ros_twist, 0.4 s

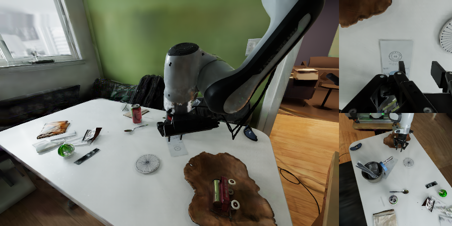R 588 267 125, 29 -16 -94, 47 88 0, 44. Camera 247 563 447, 71 -57 -43, -63 -77 -2

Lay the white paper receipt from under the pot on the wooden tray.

twist: {linear: {x: 0.007, y: -0.003, z: -0.019}, angular: {x: 0.00, y: 0.00, z: 0.00}}
gripper: {position: 0.044}
